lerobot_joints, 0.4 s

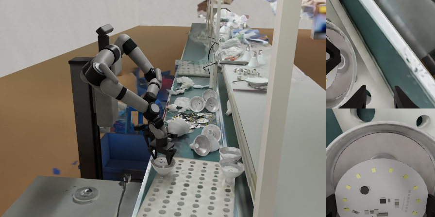R joints -41 82 -62 -106 17 31 -45, 341 -382 116, 2 11 -99, 88 -47 -3, 76. L joints -43 -10 -85 -86 -14 39 -45, 279 -300 139, -3 -47 -88, -75 60 -29, 24. Camera 482 -1755 879, -9 93 -34, 100 10 0
{"right_j1.pos": -41.3, "right_j2.pos": 81.6, "right_j3.pos": -62.5, "right_j4.pos": -105.8, "right_j5.pos": 16.8, "right_j6.pos": 30.5, "right_j7.pos": -44.6, "right_grip.pos": 85, "left_j1.pos": -42.5, "left_j2.pos": -10.4, "left_j3.pos": -84.5, "left_j4.pos": -86.0, "left_j5.pos": -13.8, "left_j6.pos": 39.1, "left_j7.pos": -45.0, "left_grip.pos": 27}

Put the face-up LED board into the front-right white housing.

{"right_j1.pos": -39.3, "right_j2.pos": 79.4, "right_j3.pos": -61.8, "right_j4.pos": -103.6, "right_j5.pos": 16.1, "right_j6.pos": 29.1, "right_j7.pos": -43.7, "right_grip.pos": 99, "left_j1.pos": -42.5, "left_j2.pos": -10.5, "left_j3.pos": -84.5, "left_j4.pos": -86.0, "left_j5.pos": -13.8, "left_j6.pos": 39.1, "left_j7.pos": -45.0, "left_grip.pos": 28}
